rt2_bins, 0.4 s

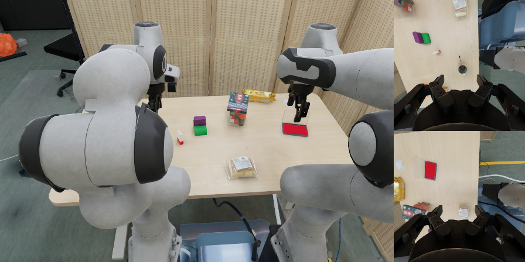R 350 -256 315, 7 -1 -100, -100 -2 -7, 85. L 334 250 318, 1 1 -100, -100 3 -1, 85. Camera -421 106 927, 74 0 -68, 0 -100 0

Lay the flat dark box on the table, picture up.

0 166 134 116 144 109 143 18 128 128 128 128 128 128 0
